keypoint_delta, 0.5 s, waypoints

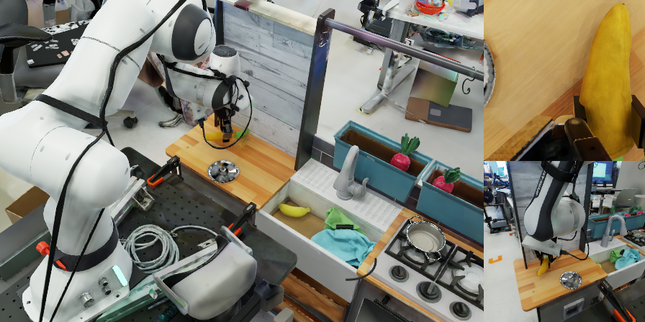R -55 1022 1158, -3 99 11, -19 -11 98, 31. Camera 1061, 0 70 71, 100 0 0

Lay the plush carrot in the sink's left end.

R549479426496497506510508447
